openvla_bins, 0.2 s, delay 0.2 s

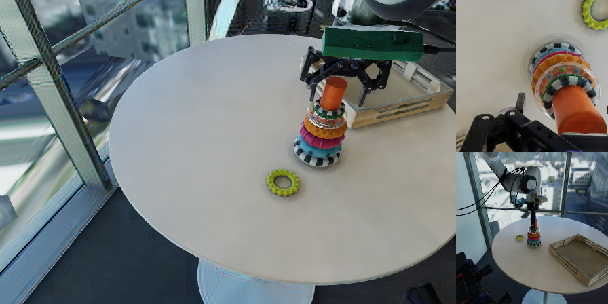R 212 -99 615, 1 71 71, -98 -13 15, 88. Camera 524, 0 -70 -72

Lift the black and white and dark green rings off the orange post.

129 127 125 128 128 128 255
